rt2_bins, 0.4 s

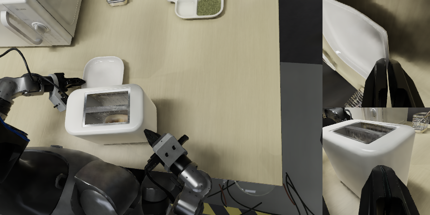R 124 -139 153, 60 79 -12, 78 -61 -11, 0. L 296 149 32, 40 -51 -76, -9 80 -59, 3. Camera 29 -298 713, 27 22 -94, 12 -97 -20

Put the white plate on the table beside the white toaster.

0 128 128 128 128 128 128 255 131 126 125 129 128 120 255
